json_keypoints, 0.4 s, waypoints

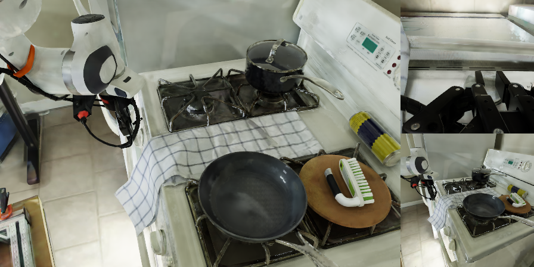R 400 306 -43, 10 -3 -99, 20 98 -1, 23. Camera 273 -395 603, 32 65 -69, 90 -44 0
{"arm": {"points": [387.9, 309.8, 76.0, 395.3, 285.4, -43.2, 403.7, 327.2, -43.6]}}

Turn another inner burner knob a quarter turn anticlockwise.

{"arm": {"points": [391.5, 311.5, 72.7, 399.0, 287.8, -46.6, 407.4, 329.3, -46.8]}}
